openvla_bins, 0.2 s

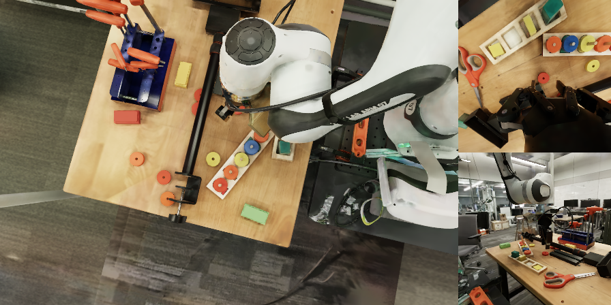R 23 -121 776, -1 10 99, -65 76 -8, 54. Camera 812, 0 -10 -100

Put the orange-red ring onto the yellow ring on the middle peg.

128 129 140 128 128 128 170
